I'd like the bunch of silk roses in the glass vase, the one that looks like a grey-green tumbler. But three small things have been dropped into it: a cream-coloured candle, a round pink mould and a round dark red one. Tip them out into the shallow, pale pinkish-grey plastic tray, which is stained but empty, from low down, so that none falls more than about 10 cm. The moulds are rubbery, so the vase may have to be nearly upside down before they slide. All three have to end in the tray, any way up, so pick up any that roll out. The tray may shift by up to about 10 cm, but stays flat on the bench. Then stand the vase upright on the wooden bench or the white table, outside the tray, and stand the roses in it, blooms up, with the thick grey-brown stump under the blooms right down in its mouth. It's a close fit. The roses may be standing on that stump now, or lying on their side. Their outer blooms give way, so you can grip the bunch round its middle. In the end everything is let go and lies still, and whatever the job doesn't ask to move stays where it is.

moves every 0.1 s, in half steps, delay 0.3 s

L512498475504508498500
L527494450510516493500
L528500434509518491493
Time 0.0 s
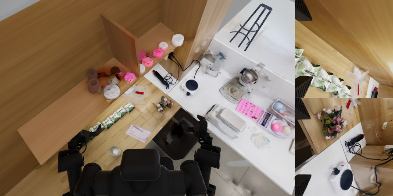C566 R573765332476556579595499530108e571755205 L402772325518559578597502477108e406753197

L528502432507518491493e515442419
L524504434506516494494e503436428
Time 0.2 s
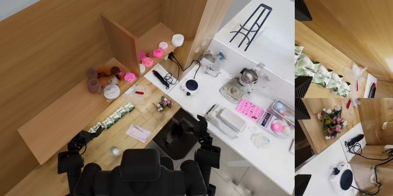C566 R573765332476556579595499530108e571755205 L404770323523556579596501472108e408752193

L524506432506518496492
L528504432507520491494
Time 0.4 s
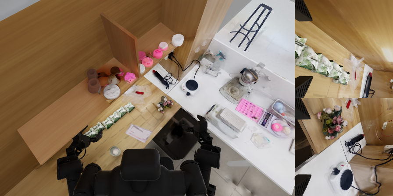C566 R573765332476556579595499530108e571755205 L408769316531552580594499465106e411748186

L528504432509518491500e505440450
L515504455506510496500e481442463
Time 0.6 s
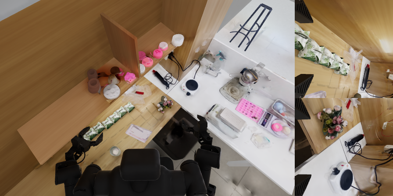C566 R573765332476556579595499530108e571755205 L411769310537548579591499458102e412742179

L517516451502512494495
L528512440507520491500
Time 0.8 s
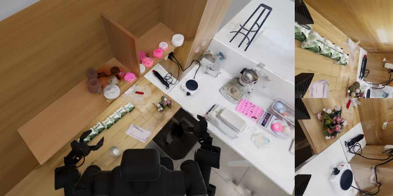C566 R573765332476556579595499530108e571755205 L415768303545544578587498451098e413737174

L528518432509520491500e493460478
L513514461506510496500e471458486
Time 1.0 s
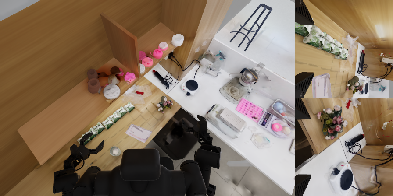C566 R573765332476556579595499530108e571755205 L416768299549541577585497448097e413732170

L515526457502512494500
L524528444507518491500
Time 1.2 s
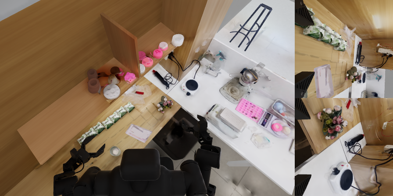C566 R573765332476556579595499530108e571755205 L420769293556536575581497441094e413729168

L522536436509518491500e480492503
L514524463506510494500e464484504
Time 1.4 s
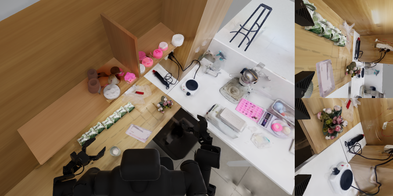C566 R573765332476556579595499530108e571755205 L421770288560534573578497437093e411726167

L513530461502512494500
L519530455508516493500
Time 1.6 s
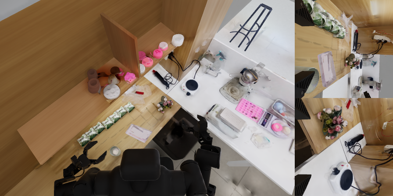C566 R573765332476556579595499530108e571755205 L424772282566529570573498432093e410725167

L515532459508514493500
L512526469506510496500e477506514
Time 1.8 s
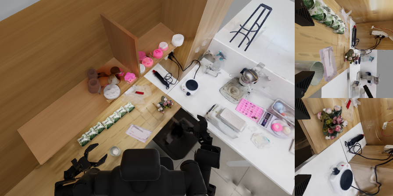C566 R573765332476556579595499530108e571755205 L425775278569526567570498429093e407724168

L505516484502506498500e471494510
L507514480500506498500
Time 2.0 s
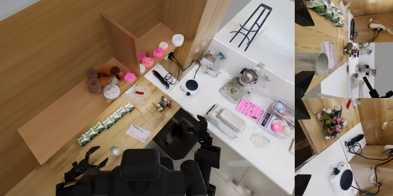C566 R573765332476556579595499530108e571755205 L427778274574523564566499425093e407726169

L509512479502506496500
L507514483502506496500
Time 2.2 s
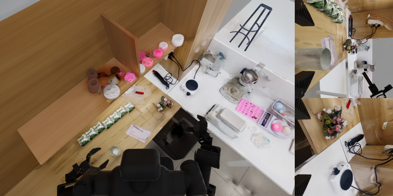C566 R573765332476556579595499530108e571755205 L428780271576520562564500423093e405727170

L505510488
L503508490502504498500e484500507
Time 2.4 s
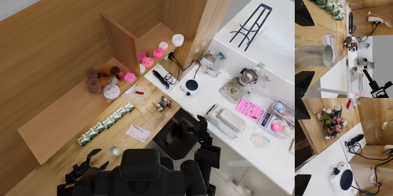C566 R573765332476556579595499530108e571755205 L429781269577519560562499421093e404727171

L505508490e483500509
L505510488502504498500
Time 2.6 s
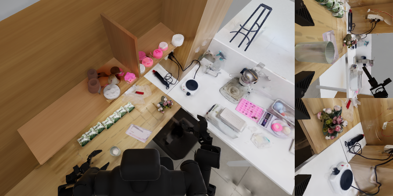C566 R573765332476556579595499530108e571755205 L429782268579518559560499420093e404728171

L505510488
L502508494502502500500
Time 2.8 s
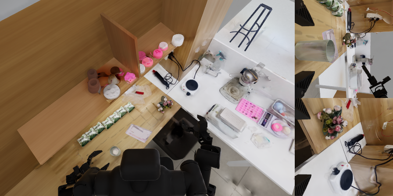C566 R573765332476556579595499530108e571755205 L430782267579517558559500419093e403728172

L502502496
hold
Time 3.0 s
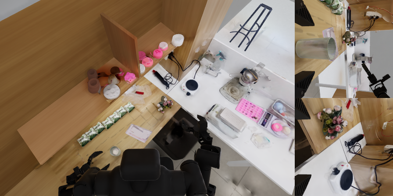C566 R573765332476556579595499530108e571755205 L430783265580516557558500419093e402728172

hold
hold
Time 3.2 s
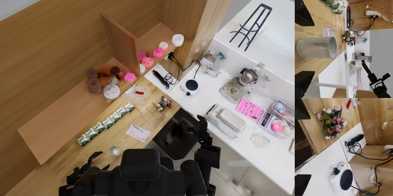C566 R573765332476556579595499530108e571755205 L430784265581516557558500418093e402729173

L508506503500490500500
L517510507500478500500
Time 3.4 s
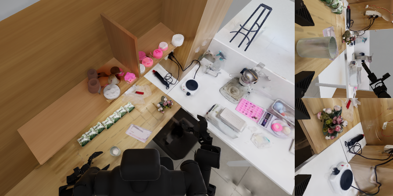C566 R573765332476556579595499530108e571755205 L430784265581516557558500418093e402729173

L524510506500470498500
L527508508500468498500e542482473
L531508516500472498500e525482482
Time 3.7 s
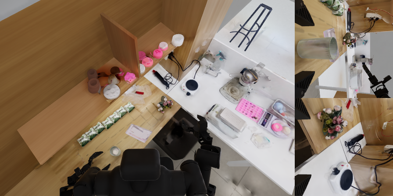C566 R573765332476556579595499530108e571755205 L431785266577516561562501422093e405729171

L537510518498478498500
L536508528500488498500
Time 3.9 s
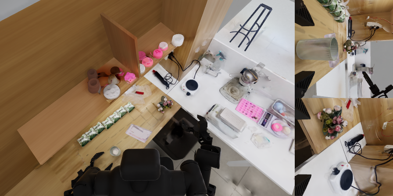C566 R573765332476556579595499530108e571755205 L433786267569516570571501430093e411729169

L528506530e481506509
L520502533e457502513
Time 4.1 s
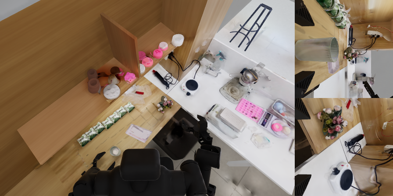C566 R573765332476556579595499530108e571755205 L437787269562516577577500437093e414727167

L521502521
L519502517
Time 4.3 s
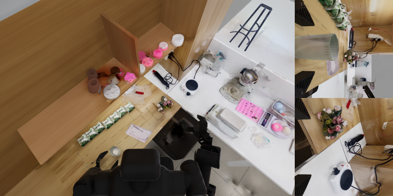C566 R573765332476556579595499530108e571755205 L440788271559516579580500440093e416728167

L513500517e473500510
L509500515e465496510
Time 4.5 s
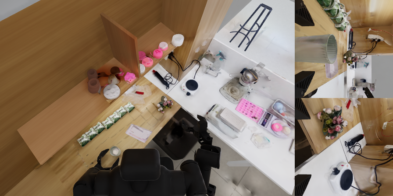C566 R573765332476556579595499530108e571755205 L442789274560516579580500440093e412729168

L513500509
L513500509
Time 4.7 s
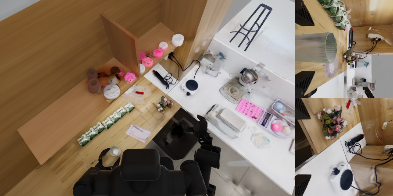C566 R573765332476556579595499530108e571755205 L443789276559516579580500440093e411729169

L509500511
L507502512e481500509
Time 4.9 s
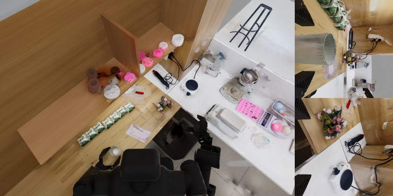C566 R573765332476556579595499530108e571755205 L444789277560516579580500440093e408729170

L505500508500500500460e480498507
L504500500500502500460
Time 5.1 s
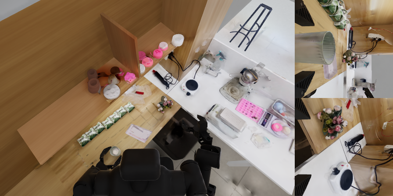C566 R573765332476556579595499530108e571755205 L445789278560516578579500439093e408730171

L502500500500500500460
L502500500500500500460
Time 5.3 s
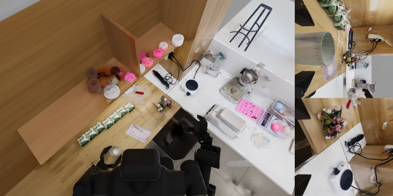C566 R573765332476556579595499530108e571755205 L445789279560516579580500440090e406730171

L502500500500500500460
L500500500500500500460
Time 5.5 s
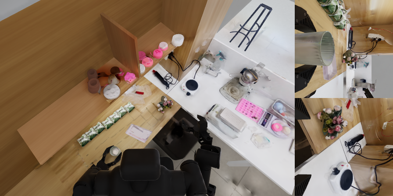C566 R573765332476556579595499530108e571755205 L446789279560516579580500439064e406730172

L500500500500500500460
hold
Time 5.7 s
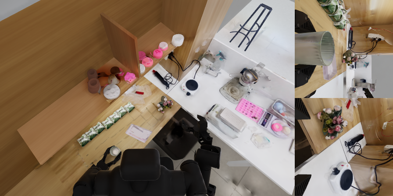C566 R573765332476556579595499530108e571755205 L446789279560516579580500439059e406730172

hold
hold
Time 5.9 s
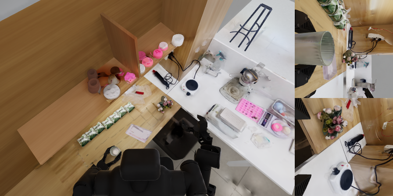C566 R573765332476556579595499530108e571755205 L446789279560516579580500439059e406729171

hold
L500482498
L500466496498500498490
L512454503495500492490
L527454508491500489490
L547462519487500483490
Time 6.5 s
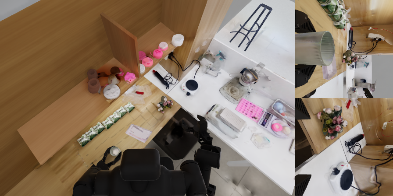C566 R573765332476556579595499530108e571755205 L446789279560516579580500439059e406729171

L562470526485502479490
L545476519491502485490
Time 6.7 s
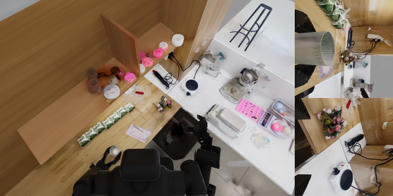C566 R573765332476556579595499530108e571755205 L447784279560517578580495440059e404725169

L546480521491502485490
L556488526483500479490
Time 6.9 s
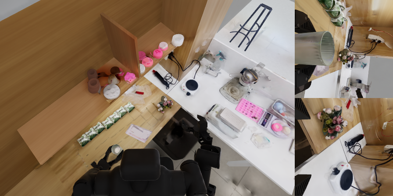C566 R573765332476556579595499530108e571755205 L452781281561518577579486441059e404723169

L556482526487502481490
L556482526489502481490
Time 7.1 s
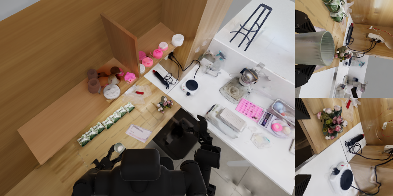C566 R573765332476556579595499530108e571755205 L457780283562517576578479441059e404724169

L562484532485500479490
L554482526489500481490
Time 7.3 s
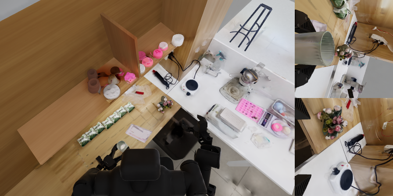C566 R573765332476556579595499530108e571755205 L463779286563518575576470443059e404725170

L554482528489502481490
L560492532483500479490
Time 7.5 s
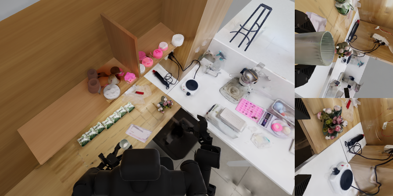C566 R573765332476556579595499530108e571755205 L468779288565519574574461445059e404728171

L554484528489500481490
L554486528489502481490
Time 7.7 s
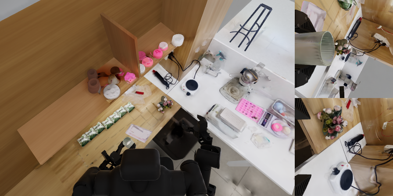C566 R573765332476556579595499530108e571755205 L472778290566517573572456446059e405730172

L560494532485500479490
L552488531489500481490
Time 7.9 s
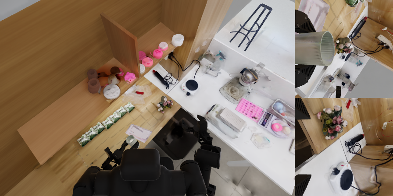C566 R573765332476556579595499530108e571755205 L480778294567518572567445451059e407735175

L546492525489500483490e506534532
L542496523489500485490e500532532
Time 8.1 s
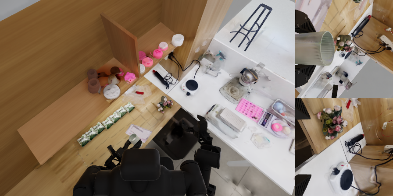C566 R573765332476556579595499530108e571755205 L483778295568518571564440453059e409738176

L541496517491504487490
L531496516493502488490
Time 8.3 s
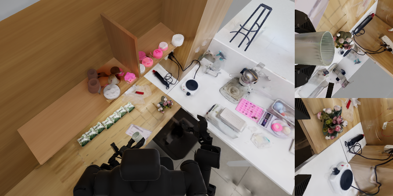C566 R573765332476556579595499530108e571755205 L490777299569516570559431457059e412743179

L517496511498500494490
L515498507496500496490e491510517
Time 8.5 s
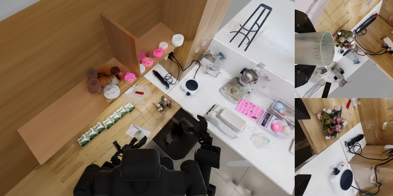C566 R573765332476556579595499530108e571755205 L494777301571516569555427460059e412746182

L515498509496500494490e485512519
L515494509498500494490
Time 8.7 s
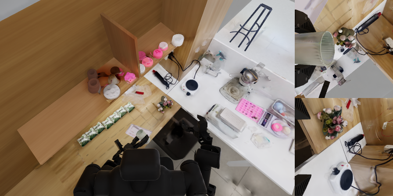C566 R573765332476556579595499530108e571755205 L497777302571515568553424461059e413747184

L513496507498500494490
L513496507
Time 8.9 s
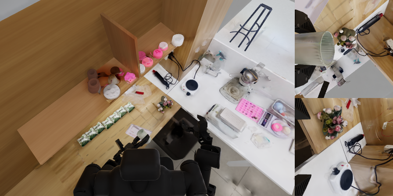C566 R573765332476556579595499530108e571755205 L498778303571515568552423463059e413748185

L513498507498500496490e493510517
L513496507496500494490e489510519
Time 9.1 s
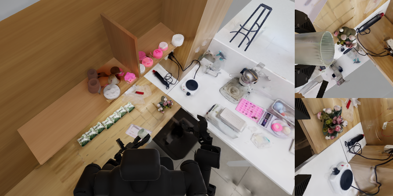C566 R573765332476556579595499530108e571755205 L500777304572515568550421464059e413749187

L508496503
L504496504
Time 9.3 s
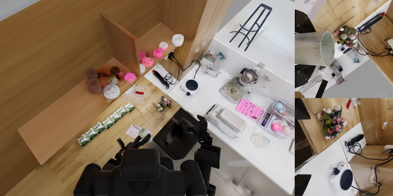C566 R573765332476556579595499530108e571755205 L501777304572515568549420465059e413750188

hold
hold
